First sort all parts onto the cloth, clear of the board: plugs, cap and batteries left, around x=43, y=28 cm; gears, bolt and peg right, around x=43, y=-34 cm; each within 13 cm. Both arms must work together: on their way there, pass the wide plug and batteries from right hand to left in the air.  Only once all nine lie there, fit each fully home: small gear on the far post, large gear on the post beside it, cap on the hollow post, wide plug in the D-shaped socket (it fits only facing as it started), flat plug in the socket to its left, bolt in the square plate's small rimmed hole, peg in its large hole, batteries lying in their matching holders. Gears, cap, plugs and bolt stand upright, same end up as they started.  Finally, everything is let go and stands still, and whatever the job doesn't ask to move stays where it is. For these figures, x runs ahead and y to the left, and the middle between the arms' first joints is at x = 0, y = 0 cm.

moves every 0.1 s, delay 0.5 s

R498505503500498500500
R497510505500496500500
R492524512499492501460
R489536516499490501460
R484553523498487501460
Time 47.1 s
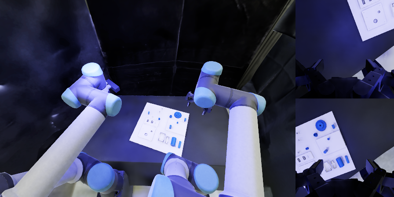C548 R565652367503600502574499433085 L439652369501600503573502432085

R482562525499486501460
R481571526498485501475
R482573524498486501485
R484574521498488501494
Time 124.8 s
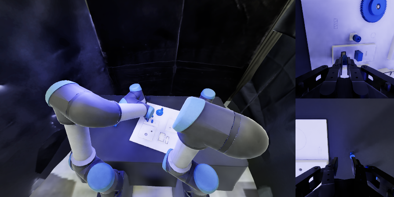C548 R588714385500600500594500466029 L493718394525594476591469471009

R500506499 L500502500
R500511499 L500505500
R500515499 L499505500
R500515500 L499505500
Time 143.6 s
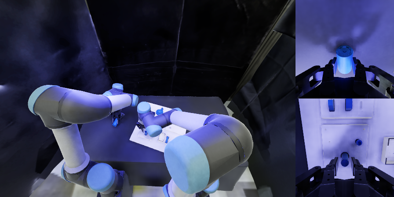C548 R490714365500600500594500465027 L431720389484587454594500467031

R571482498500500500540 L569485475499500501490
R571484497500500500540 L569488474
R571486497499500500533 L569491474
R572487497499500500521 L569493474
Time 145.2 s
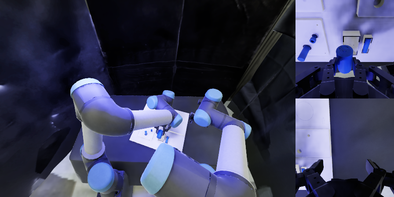C548 R584691365501600501594500465085 L518713358482585451594500466031

hold
hold
hold
hold
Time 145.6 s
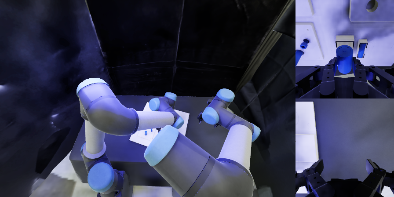C548 R594692365500600500594500465085 L519715358482585451594500466031

L500503500
L499505500
L500506500
L500506501
L500506501501501500490
L500507502502501499490
L499507501503500499490
L499507500504500499490
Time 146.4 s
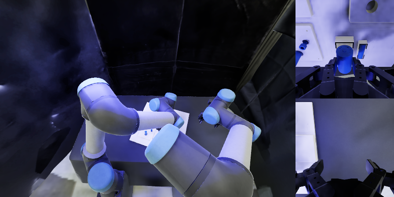C548 R594692365500600500594500465085 L519716358482585451594500465031

L498504499503500499490
hold
hold
hold
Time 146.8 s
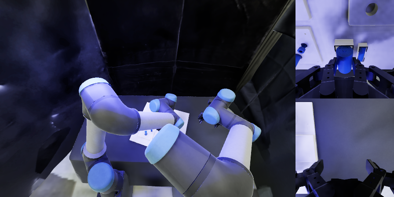C548 R594692365500600500594500465085 L520718358483586452594499465031

hold
hold
hold
hold
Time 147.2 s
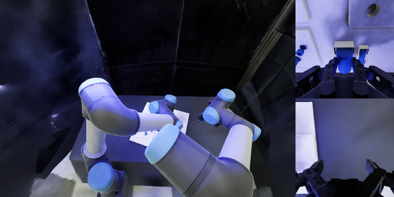C548 R594692365500600500594500465085 L520720358483587454594500465031

L500500500501500500514
L500500500501500500508
L500495500501500500508
L500489500
L489480503503502499500
L479474506505503497500
L460469511509506495540
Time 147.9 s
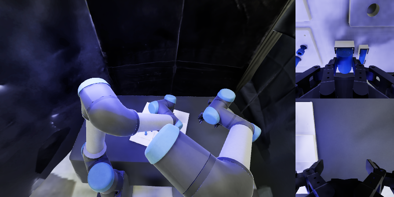C548 R594692365500600500594500465085 L519719358483588455594500465036

L448469514511507494540
L436471517512508493540
L434473518512508493532
L432476518512508493520
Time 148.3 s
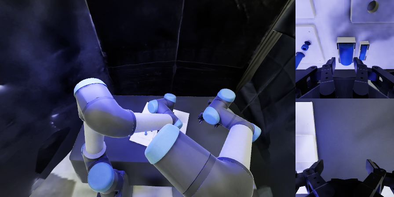C548 R594692365500600500594500465085 L516713358484589458593500463039

L431477518512508493507
L431480518512508493500
L432481518512508493500
L442485516511507494500
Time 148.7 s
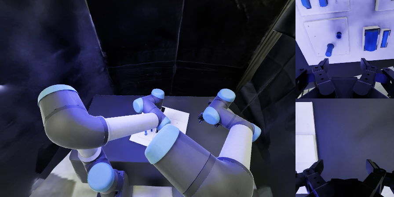C548 R594692365500600500594500465085 L495703364488595473589498454078

L451489513510506495500
L468495509507505496500
L478499505505503497500
L491501503
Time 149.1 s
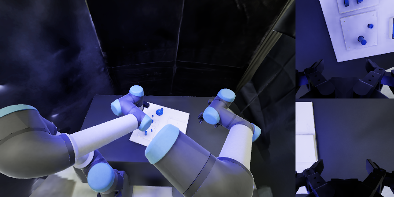C548 R594692365500600500594500465085 L469695370495599489583498445085

L496501501
hold
hold
hold
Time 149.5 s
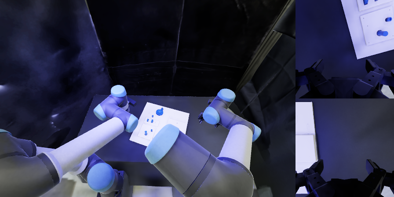C548 R594692365500600500594500465085 L456692374500600499579500439085

hold
hold
hold
hold
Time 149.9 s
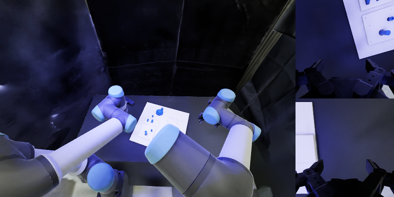C548 R594692365500600500594500465085 L455692374500600500579500439085

hold
hold
hold
hold
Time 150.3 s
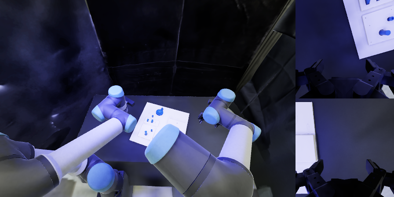C548 R594692365500600500594500465085 L455692374500600500579500439085

hold
hold
hold
hold
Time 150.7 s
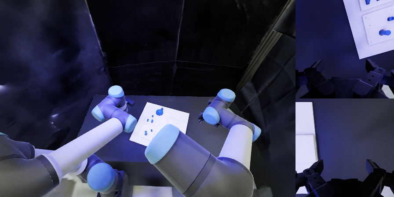C548 R594692365500600500594500465085 L455692374500600500579500439085

done
